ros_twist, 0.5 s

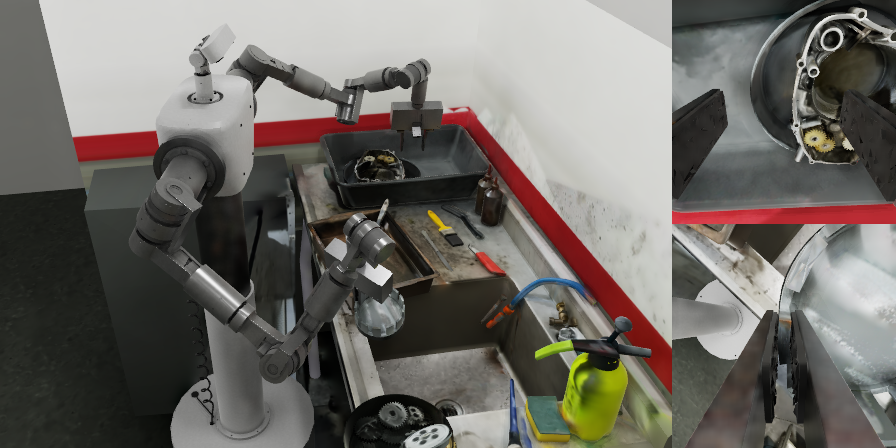R 424 -278 207, 2 36 -93, 84 -51 -18, 6. L 540 523 215, -4 21 -98, -99 -17 0, 66. Camera 502 -1558 1305, -9 82 -56, 99 11 0

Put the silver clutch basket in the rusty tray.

right_twist: {linear: {x: 0.015, y: 0.271, z: -0.002}, angular: {x: -0.01, y: -0.01, z: -0.11}}
right_gripper: {position: 0.000}
left_twist: {linear: {x: 0.000, y: 0.000, z: 0.000}, angular: {x: 0.00, y: 0.00, z: 0.00}}
left_gripper: {position: 0.066}
